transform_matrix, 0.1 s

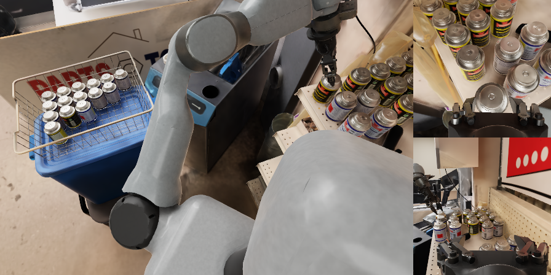R 293 -581 290, 85 45 -27, 48 -88 1, 89. L 646 -45 103, 12 -47 -87, -97 -25 0, 62. Camera -32 55 714, 42 22 -88, 46 -89 0
right matrix: 0.236 0.475 0.848 0.293 0.140 -0.880 0.454 -0.581 0.962 0.012 -0.274 0.290; gripper: 0.089
left matrix: 0.219 -0.968 0.120 0.646 -0.844 -0.250 -0.475 -0.045 0.490 0.003 -0.872 0.103; gripper: 0.062

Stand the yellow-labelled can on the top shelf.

left matrix: 0.213 -0.967 0.141 0.640 -0.808 -0.256 -0.531 -0.021 0.550 -0.001 -0.835 0.140
